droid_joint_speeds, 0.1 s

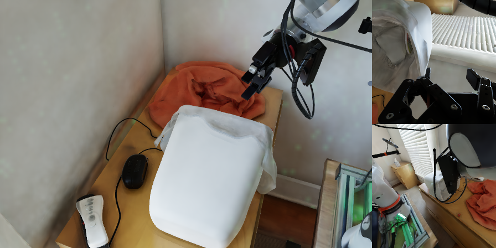R joints -5 3 -47 -133 55 82 -60, 392 -137 287, 33 88 -34, 2 35 94, 71. Camera 289 441 744, 29 -64 -71, -91 -41 0

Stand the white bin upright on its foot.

[-0.23, 0.27, 0.19, 0.04, 0.10, -0.09, -0.20, 0.19]
